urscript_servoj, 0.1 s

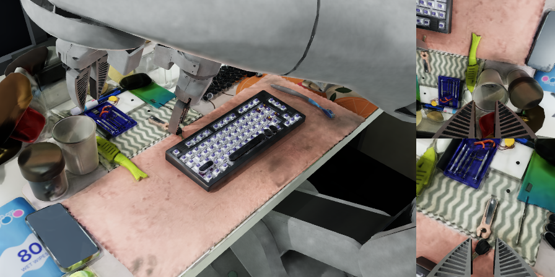R joints 7 5 -119 -51 142 -45 -31, 593 110 25, 27 14 -95, 48 -87 1, 34. L joints -39 57 130 -93 17 -38 -57, 590 315 200, 31 5 -95, -27 96 -3, 29. Camera -95 594 723, 57 -48 -67, -64 -77 0
servoj([0.1245, 0.0808, -2.0698, -0.8931, 2.4701, -0.7914, -0.5419]) # right
rq_move(182) # right
servoj([-0.6806, 1.0030, 2.2695, -1.6304, 0.3006, -0.6552, -0.9919]) # left
rq_move(193) # left

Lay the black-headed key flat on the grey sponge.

servoj([0.1163, 0.0832, -2.0720, -0.8902, 2.4655, -0.7806, -0.5406]) # right
rq_move(179) # right
rq_move(192) # left
